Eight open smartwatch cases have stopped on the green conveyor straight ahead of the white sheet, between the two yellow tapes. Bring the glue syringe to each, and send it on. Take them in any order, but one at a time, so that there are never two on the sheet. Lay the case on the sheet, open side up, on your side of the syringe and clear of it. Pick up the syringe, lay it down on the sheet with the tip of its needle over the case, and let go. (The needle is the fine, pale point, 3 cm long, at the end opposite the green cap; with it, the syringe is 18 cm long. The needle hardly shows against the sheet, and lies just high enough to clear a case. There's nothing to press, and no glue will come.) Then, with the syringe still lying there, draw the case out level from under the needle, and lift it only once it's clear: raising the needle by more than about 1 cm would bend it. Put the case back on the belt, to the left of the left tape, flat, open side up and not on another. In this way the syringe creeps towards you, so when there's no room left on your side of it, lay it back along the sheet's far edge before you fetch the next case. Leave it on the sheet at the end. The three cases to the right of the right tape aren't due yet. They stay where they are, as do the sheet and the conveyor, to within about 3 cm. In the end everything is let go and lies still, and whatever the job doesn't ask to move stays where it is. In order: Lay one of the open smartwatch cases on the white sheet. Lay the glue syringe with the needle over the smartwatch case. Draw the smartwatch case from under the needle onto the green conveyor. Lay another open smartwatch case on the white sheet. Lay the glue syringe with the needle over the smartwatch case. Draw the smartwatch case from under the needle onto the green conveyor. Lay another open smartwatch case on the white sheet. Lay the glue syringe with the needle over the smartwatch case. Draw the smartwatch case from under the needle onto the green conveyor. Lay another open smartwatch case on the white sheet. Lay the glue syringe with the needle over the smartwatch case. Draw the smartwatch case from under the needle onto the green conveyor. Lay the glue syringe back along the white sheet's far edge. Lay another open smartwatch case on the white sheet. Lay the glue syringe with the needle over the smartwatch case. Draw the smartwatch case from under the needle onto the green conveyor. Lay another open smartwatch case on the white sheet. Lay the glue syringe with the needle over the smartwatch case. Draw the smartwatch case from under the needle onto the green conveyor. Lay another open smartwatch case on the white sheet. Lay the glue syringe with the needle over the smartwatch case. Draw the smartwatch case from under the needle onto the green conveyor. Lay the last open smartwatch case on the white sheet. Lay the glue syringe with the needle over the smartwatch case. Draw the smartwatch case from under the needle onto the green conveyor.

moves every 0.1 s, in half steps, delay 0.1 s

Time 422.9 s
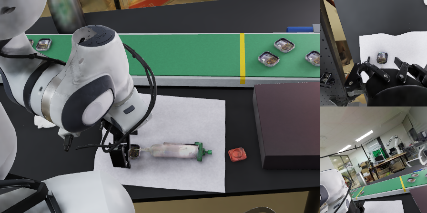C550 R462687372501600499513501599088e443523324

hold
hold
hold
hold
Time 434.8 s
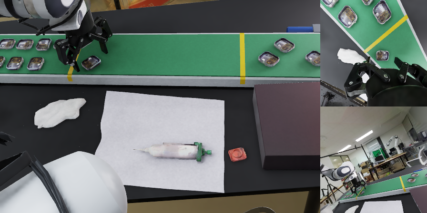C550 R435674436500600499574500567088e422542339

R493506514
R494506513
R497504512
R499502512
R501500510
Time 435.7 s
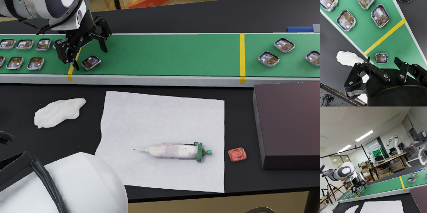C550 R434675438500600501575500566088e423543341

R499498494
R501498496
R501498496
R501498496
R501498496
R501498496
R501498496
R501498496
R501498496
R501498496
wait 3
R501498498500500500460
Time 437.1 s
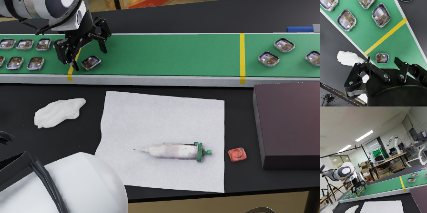C550 R434675438500600500575500566088e423543341

R501498498500500500460
R501498498500500500460
R501498498500500500460
R501498498500500500460
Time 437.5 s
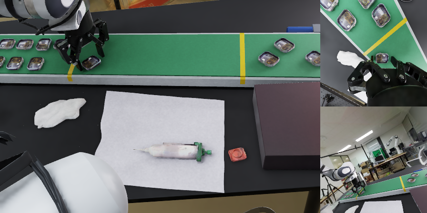C550 R434675438500600500575500566063e423543341

R501498498500500500460
R501498498500500500460
R501498498500500500460
R501498498500500500460
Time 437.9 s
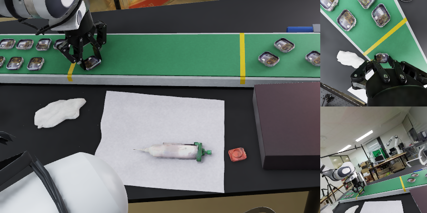C550 R434675438500600500575500566046e423543341

R501498498500500500460
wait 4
R499478497
R499456497
R503442481500496500490
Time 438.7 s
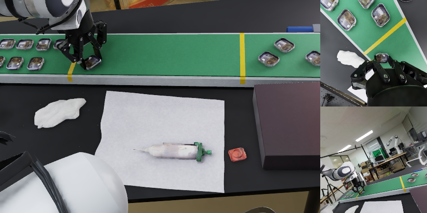C550 R434674438500600500575500567046e423542340

R507438464499494502490
R514458440499486502490
R519478421499480502490
R522494409501474503490
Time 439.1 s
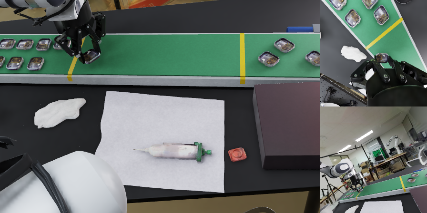C550 R436667434501600499572500569046e425536335

R526502407503472502490
R528504411506472502490
R529502414507472500490
R528500415507472500490
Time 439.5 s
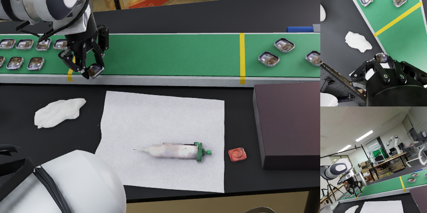C550 R440667420500600496564503577046e429530329

R528498415509472501490
R528496418509472501490
R528496418508472503490
R530494419508472503490
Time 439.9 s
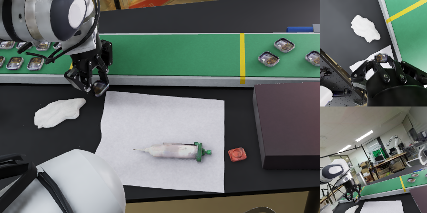C550 R444669406501600496554503584046e434524322

R529494421508472503490
R531494422509472501490
R530494424511472502490
R527494424511472502490
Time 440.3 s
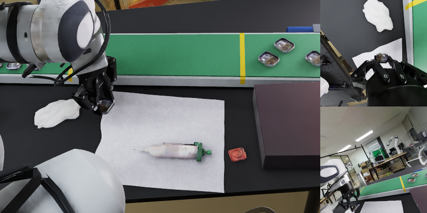C550 R449670392501600495543504590046e440520315

R527494424509472504490
R526492426509472504490
R527492427509474504490
R528494430511470505490
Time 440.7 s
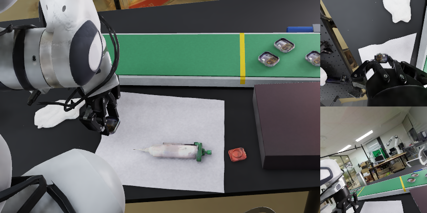C550 R453671378502600495531504595046e447516308

R530496431510470507490
R527508438510474507490
R527518446510478507490
R523534465511484505490
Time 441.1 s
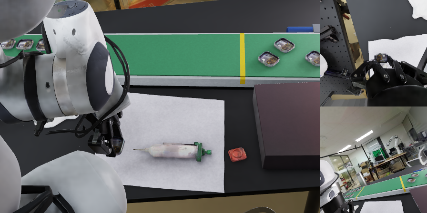C550 R456672365501600495517505598046e454515301

R522542481511490502490
R524544497508496498490
R530538508507496493490
R534538518506496487490
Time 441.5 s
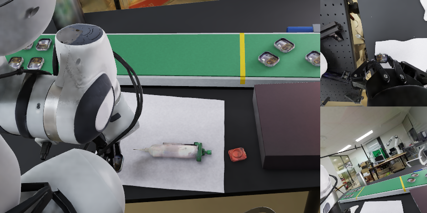C550 R455677358495600497513504599046e453515303

R533536522506496487490
R534532528505498489490
R535530531504498491490
R535528531504500491490
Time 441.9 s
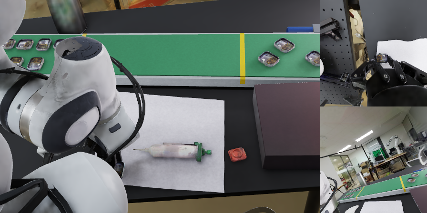C550 R455681357496600497512503599046e444517310

R530526530506500492490
R529526529506500492490
R527522528506500492490
R527518525504500491490
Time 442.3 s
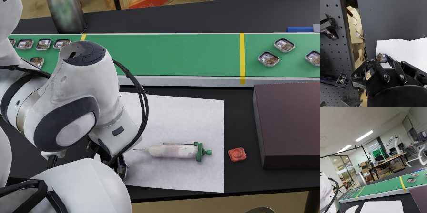C550 R456684357496600498512503599046e442519315

R527514525503500492490
R525510524504500493490
R523508523504500493490
R523506523504500493490
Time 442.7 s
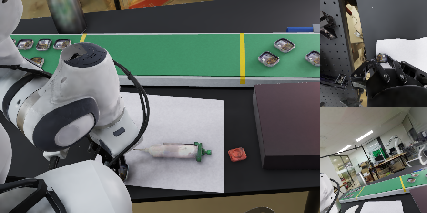C550 R457685358497600498512503599046e441520317

R521506519504500493490
R513506513
R506504506
hold
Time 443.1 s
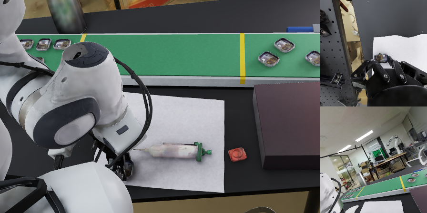C550 R459686360500600500512500599046e440521319

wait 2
R498496499
R498496499
R498496499
R498496499
R498496499
R498496499
R498496499
R498496499
R498496499
hold
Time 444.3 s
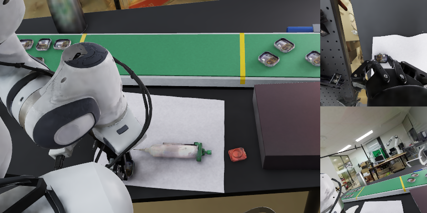C550 R460686361501600500512500599046e440522320

R499498497
R501500496
R501500496
R501500496
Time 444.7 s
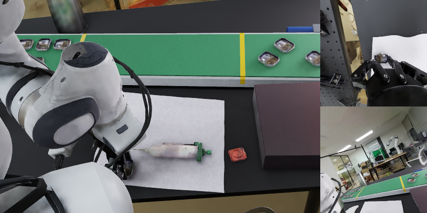C550 R459686361500600500512500599046e440522320

hold
hold
hold
hold
R500500500500500500515
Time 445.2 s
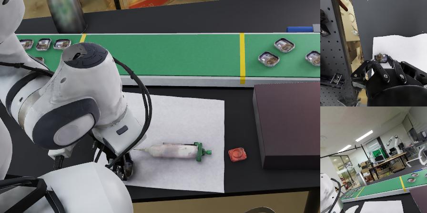C550 R459686360500600500512500599046e440522319

R500500500500500500515
R500500500500500500515
R500500500500500500510
hold
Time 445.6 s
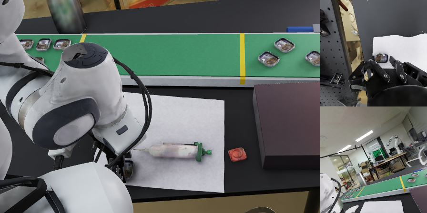C550 R459686360500600500512500599060e440522319

hold
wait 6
R500484500
R500468500
R509446504
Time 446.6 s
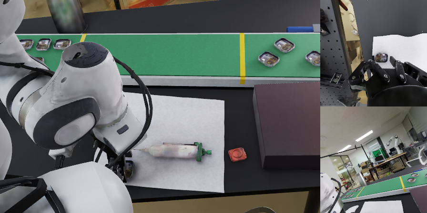C550 R461685361502600500511500599061e441521317

R509430501
R528442502497506508500e607462401
R548454503497508508500e592474427
R571468509497508508505e560486461
